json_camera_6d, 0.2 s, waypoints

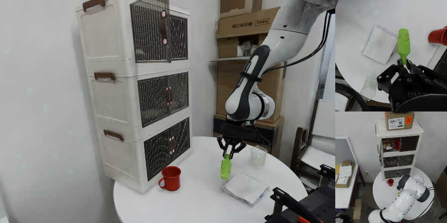R 277 207 839, -10 95 29, -94 -19 28, 20. Camera 591, -6 -96 -28
{"arm": {"position": [0.277, 0.207, 0.839], "rotation": [-0.318, 0.248, -0.915, -0.942, -0.186, 0.277], "gripper": 0.020}}

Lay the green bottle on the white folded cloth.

{"arm": {"position": [0.323, 0.234, 0.844], "rotation": [-0.319, 0.113, -0.941, -0.934, -0.207, 0.291], "gripper": 0.000}}
